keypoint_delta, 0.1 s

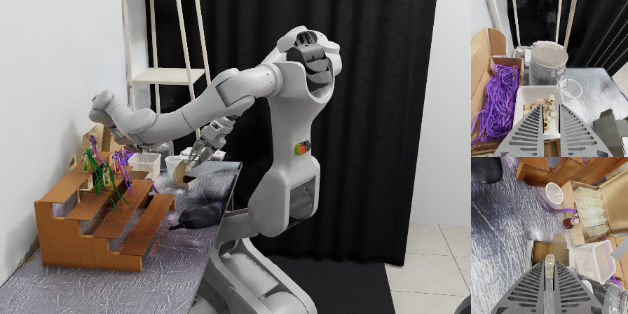R -168 742 1953, -59 81 1, -76 -56 34, 15. L -362 705 2011, 30 69 66, 95 -16 -27, 29. Base. Camera 831, 0 34 94, 100 0 0

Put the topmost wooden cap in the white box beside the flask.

R495508497493495506504502502 L507514515504501498495502501 B500500500
